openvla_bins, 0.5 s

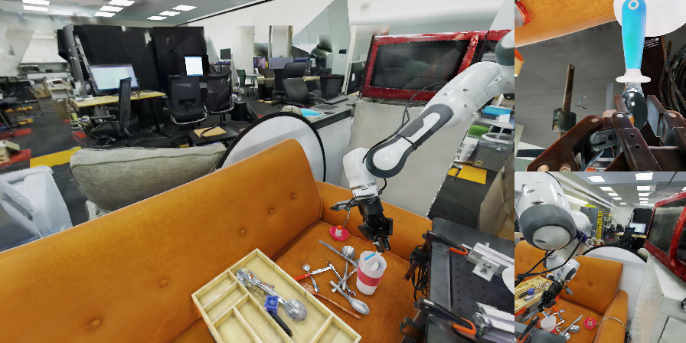R 425 256 698, 21 96 -20, 94 -14 32, 26. Camera 903, -3 -87 -49

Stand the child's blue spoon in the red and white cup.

136 122 138 119 121 126 0
